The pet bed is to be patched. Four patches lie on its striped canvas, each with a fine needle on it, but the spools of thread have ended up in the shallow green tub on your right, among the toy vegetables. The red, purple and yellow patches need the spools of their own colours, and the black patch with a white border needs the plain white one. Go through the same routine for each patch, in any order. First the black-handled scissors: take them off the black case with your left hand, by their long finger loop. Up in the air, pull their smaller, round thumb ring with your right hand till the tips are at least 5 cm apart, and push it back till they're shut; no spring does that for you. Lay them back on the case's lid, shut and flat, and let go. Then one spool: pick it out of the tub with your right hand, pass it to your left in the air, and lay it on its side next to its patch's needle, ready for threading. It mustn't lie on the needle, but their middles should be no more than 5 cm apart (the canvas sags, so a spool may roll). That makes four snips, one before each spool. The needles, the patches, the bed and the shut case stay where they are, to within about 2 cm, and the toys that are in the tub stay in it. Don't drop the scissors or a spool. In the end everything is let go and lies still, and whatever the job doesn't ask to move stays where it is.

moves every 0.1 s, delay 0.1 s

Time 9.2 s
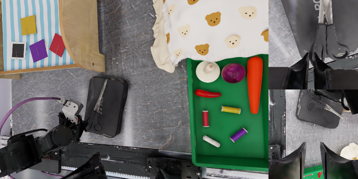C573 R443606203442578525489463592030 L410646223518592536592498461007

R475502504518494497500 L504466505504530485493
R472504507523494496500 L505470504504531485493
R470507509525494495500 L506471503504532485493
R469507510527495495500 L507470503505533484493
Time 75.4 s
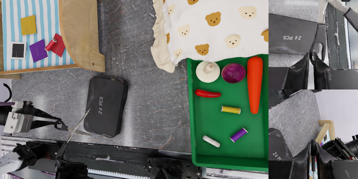C573 R416602199411543486455414525010 L409613229576561479492476403007

hold
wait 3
R494505503504507498492
R488509507507514496492
R483512513511521494492
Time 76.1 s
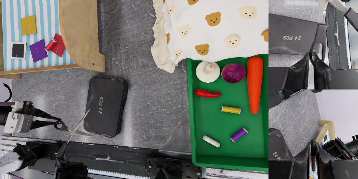C573 R416602199411544487454414524010 L409613228576561479492476403007

R481513519512526495491 L500500503
R481513527513529496491 L500501505
R482513530513531496491 L501501505
R488508525510524498492 L501500505
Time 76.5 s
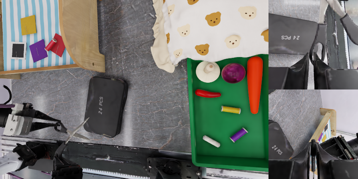C573 R411606201415551509451415522010 L409613227576562478492476403007

R490506525509523499492 L502500505
R493504523508522500492 L502499504
R493505520507521500492 L503498502
R496503516505517501492 L503498502
